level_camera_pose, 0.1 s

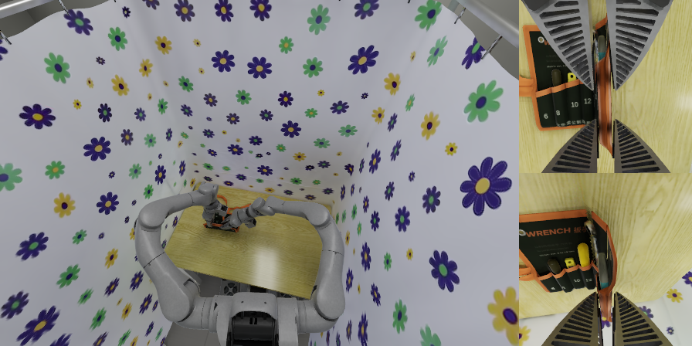R -231 1198 544, -71 70 2, -17 -15 -98, 22. L -303 1197 554, -15 99 -8, -17 -11 -98, 22. Camera 1293, -1 79 62, 100 1 0
R442800386429570502483485402022 L424799389485599492483489402022

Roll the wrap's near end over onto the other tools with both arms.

R443800390427569494484475405011 L425799393483597484483481403018
